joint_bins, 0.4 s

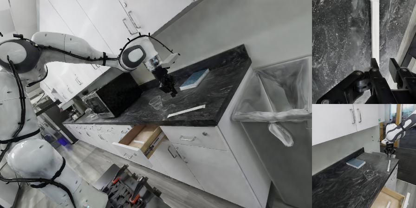R joints 14 22 -24 -111 10 131 -122, 615 -96 131, 2 -3 -100, -96 -28 -2, 24. Camera 120 -692 382, 50 81 -30, 62 -58 -53

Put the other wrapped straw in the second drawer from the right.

123 132 128 134 131 125 120 69
